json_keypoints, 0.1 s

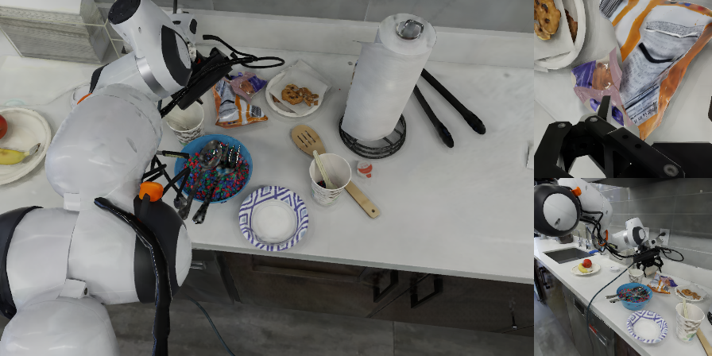R 818 -62 75, 24 -34 -91, -47 78 -41, 88. Camera 167 -207 873, 46 2 -89, 2 -100 -1
{"arm": {"points": [790.0, -21.6, 184.1, 843.9, -103.9, 96.7, 792.7, -19.8, 52.6]}}

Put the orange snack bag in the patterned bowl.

{"arm": {"points": [797.2, -16.4, 167.9, 845.4, -107.4, 85.9, 798.0, -23.6, 36.5]}}
